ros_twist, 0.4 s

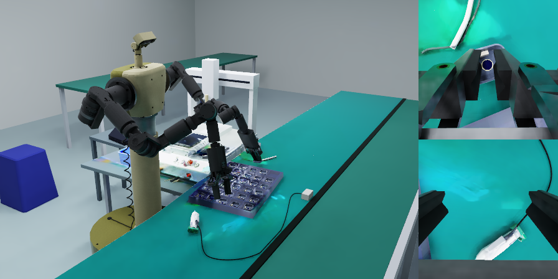R 584 -413 133, 26 -28 -92, -20 -95 23, 76. L 578 225 44, 28 38 -88, 89 -44 9, 13. Camera 984 -1679 859, -32 88 -34, 94 34 0

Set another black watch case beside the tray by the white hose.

right_twist: {linear: {x: 0.000, y: 0.000, z: 0.000}, angular: {x: 0.00, y: 0.00, z: 0.00}}
right_gripper: {position: 0.078}
left_twist: {linear: {x: -0.011, y: 0.008, z: -0.017}, angular: {x: -0.02, y: 0.00, z: 0.19}}
left_gripper: {position: 0.028}
